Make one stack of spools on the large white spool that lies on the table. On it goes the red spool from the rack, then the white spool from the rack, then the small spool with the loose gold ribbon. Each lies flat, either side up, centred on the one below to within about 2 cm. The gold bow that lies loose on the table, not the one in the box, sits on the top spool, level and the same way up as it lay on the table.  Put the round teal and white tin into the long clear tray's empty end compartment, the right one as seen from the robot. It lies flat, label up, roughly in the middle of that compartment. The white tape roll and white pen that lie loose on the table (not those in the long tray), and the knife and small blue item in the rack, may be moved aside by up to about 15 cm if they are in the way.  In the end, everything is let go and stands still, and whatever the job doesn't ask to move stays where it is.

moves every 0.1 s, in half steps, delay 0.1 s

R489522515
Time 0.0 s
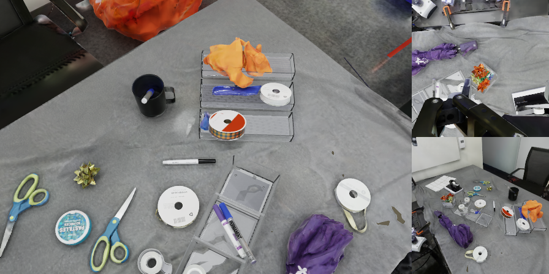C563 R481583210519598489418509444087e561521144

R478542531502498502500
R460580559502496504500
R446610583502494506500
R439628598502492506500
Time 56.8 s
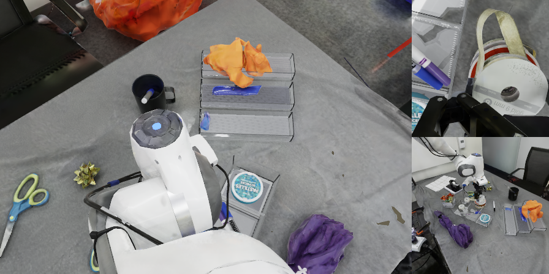C563 R482685303500600500403500525081e519551213

hold
hold
hold
hold
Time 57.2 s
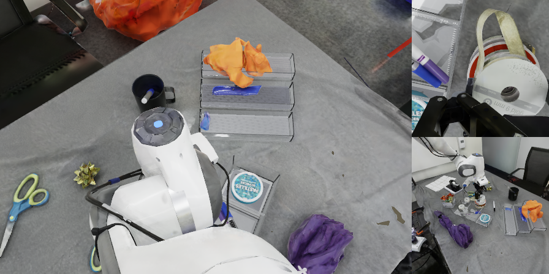C563 R482685303499600500403499524081e519551214

hold
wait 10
R502500496500500500514
R502500496500500500506
R502480496500500500506
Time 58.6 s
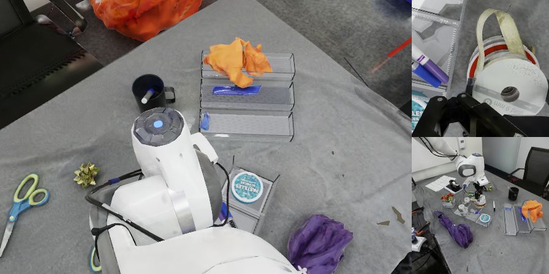C563 R482685303499600500403499524084e519551214

R502460494
R496430498500498500500
R490404497500496500500
R447406512506474502500
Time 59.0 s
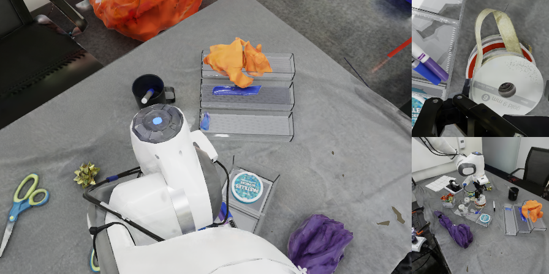C563 R482681304498600500403499524087e520550213

R408420526512452505500
R377456536518434503500
R365486543520428501500
R358516555522424499500
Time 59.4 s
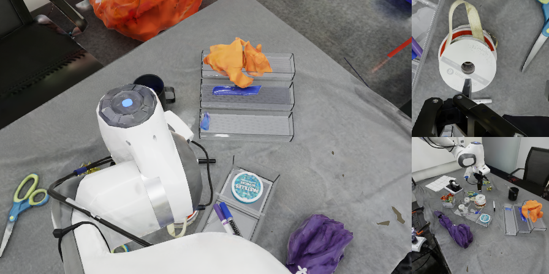C563 R468669306493600504400493501087e520548211

R353536568526424500500
R348558578528426500500
R346570582528430500500
R360576579524442500500
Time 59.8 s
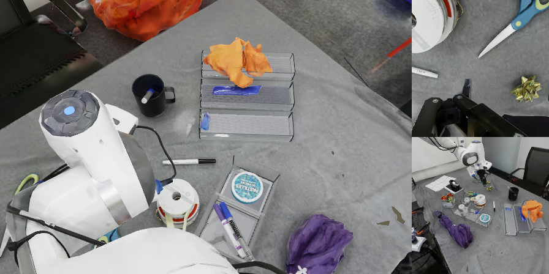C563 R446672311489599511408494462087e514558215

R373578574522456499500
R401564566518470499500
R424550555516478499500
R451528543512486499500
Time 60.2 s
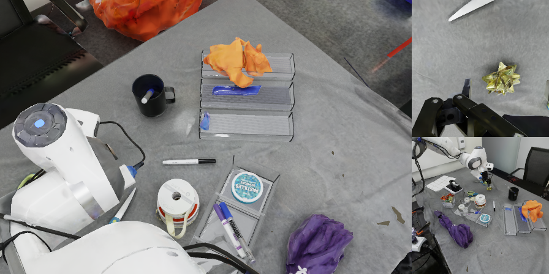C563 R431682317485598515417496444087e507573220

R472510532508492499500
R484500523506496496500
R491496515504496496500
R495496512504498496500
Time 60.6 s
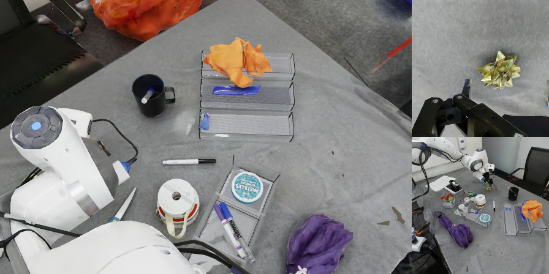C563 R426686321483597517420497440087e505582222

R495498508504498496500
R496502506
R496504502
hold
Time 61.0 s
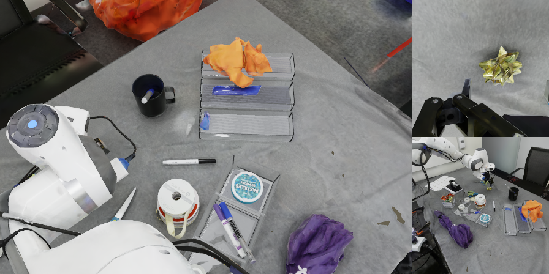C563 R425685322484597518421499439087e505583222

hold
hold
hold
R504498500
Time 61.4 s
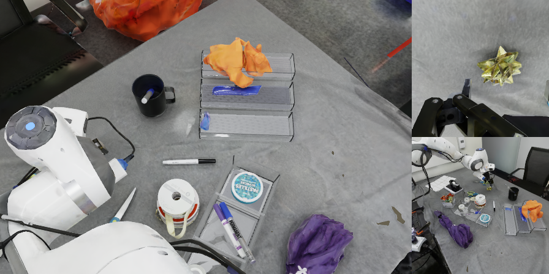C563 R425686322484597519421499438087e505584222

R504498500
hold
hold
hold
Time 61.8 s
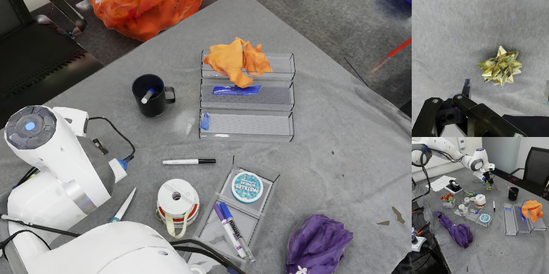C563 R425686322484597519421499439087e505584222

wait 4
R500518500
R498540504
R497558508
R495568512
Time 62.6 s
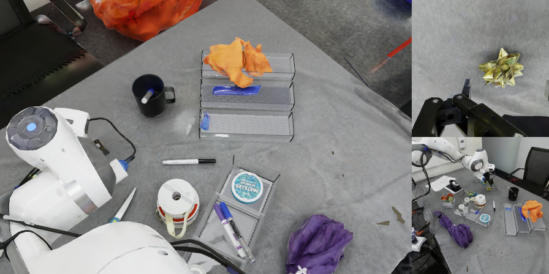C563 R425687322485597518421499439087e505585222

R493564514
R491554515
R491542515
R491536513
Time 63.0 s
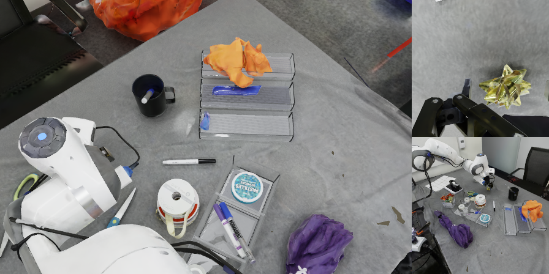C563 R426696322486598517421499439087e504591223

R491524513
R489516513
R489508515
R489506513
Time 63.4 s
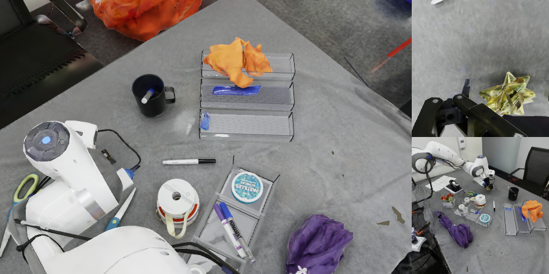C563 R426699322486598517421499439087e504594223

R491506513
R491506511
R493508512
R495506508
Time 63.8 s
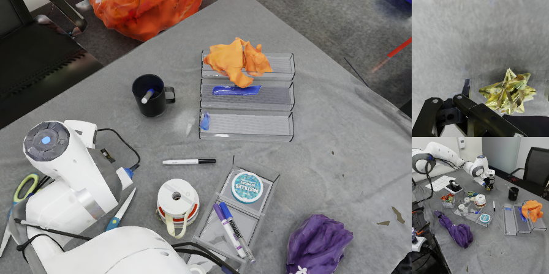C563 R425699322486597518421499439087e504595223

R496504506
hold
hold
hold
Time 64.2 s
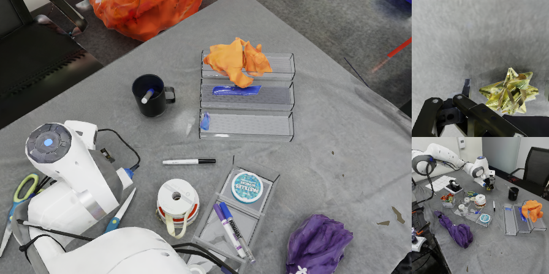C563 R425700323485597519421499439087e504597223

hold
hold
hold
R502500496498498498460
R502500496498498498460
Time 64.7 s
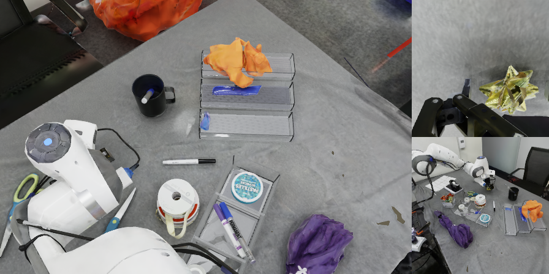C563 R424700324485597519421499439086e504597223

R502500496498498500460
R502500496498500500460
R502500496498500500460
R502500496498500500460
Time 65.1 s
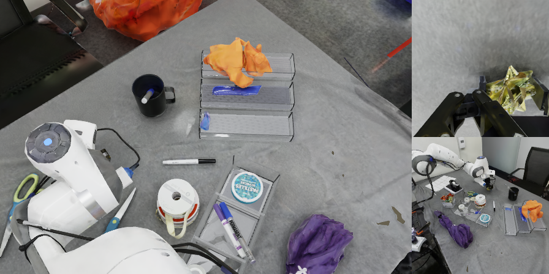C563 R425700324485597519421500439051e504597223

R502500496498500500460
R502500496498500500462
R504504494498500498466
R504506494498500498467
